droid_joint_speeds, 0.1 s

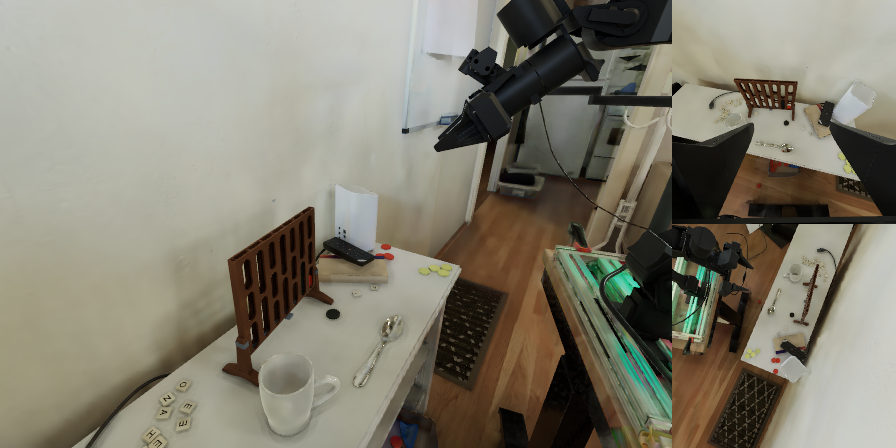R joints 0 70 74 -44 0 0, 353 1 413, 77 1 -64, 1 -100 0, 86. Camera 330 565 502, 32 -86 -41, -94 -35 1

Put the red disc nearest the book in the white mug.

[-0.07, 0.10, 0.03, 0.06, -0.04, -0.06, 0.00]
